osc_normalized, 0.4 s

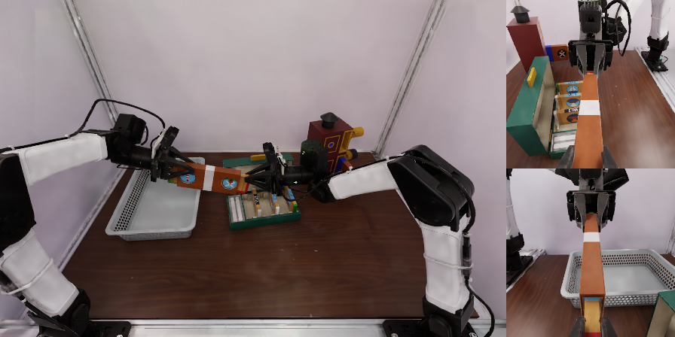R 336 19 206, -2 100 -3, 100 2 -1, 12. L 333 180 246, 2 -96 -28, -100 -2 1, 21. Camera -176 10 659, 77 0 -63, 0 -100 0

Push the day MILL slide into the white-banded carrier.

[-0.001, 0.005, -0.001, -0.007, -0.006, 0.005, 1.00, 0.003, 0.001, 0.000, -0.003, 0.000, -0.003, 1.00]
